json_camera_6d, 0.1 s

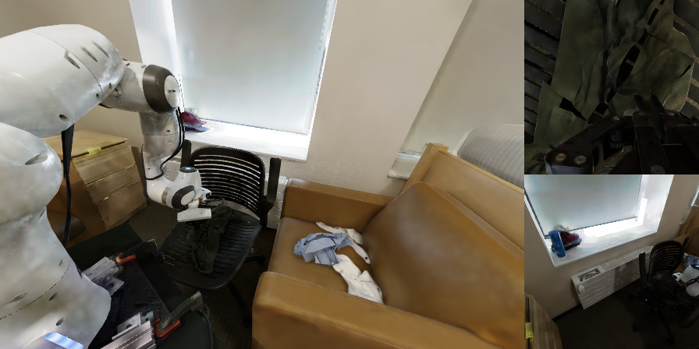R -331 273 890, -7 85 52, -96 8 -27, 9. Camera 458, 7 -87 -48
{"arm": {"position": [-0.331, 0.273, 0.890], "rotation": [0.269, 0.514, -0.815, -0.961, 0.081, -0.266], "gripper": 0.009}}

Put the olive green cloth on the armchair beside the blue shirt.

{"arm": {"position": [-0.330, 0.262, 0.875], "rotation": [0.268, 0.498, -0.824, -0.961, 0.073, -0.268], "gripper": 0.000}}
